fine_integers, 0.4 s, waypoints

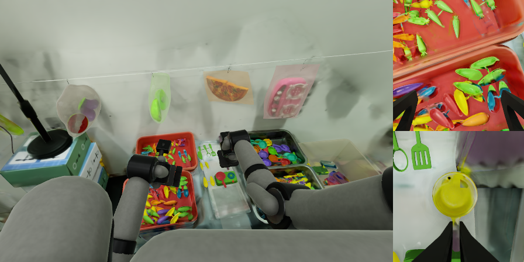R 559 -66 34, 29 7 -95, 19 -98 -1, 7. L 440 179 128, 47 -7 -88, -17 -99 -1, 89. Base. Camera 65 59 739, 70 1 -71, 1 -100 -1
55851,-6555,3370,-30545,-2895,-4709,716,44032,17924,12837,30042,-2604,7551,8886,0,0,0

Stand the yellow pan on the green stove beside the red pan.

55230,-6752,6897,-30571,-2885,-4568,189,44119,18027,12915,30117,-2603,7686,8886,-50,-5,1
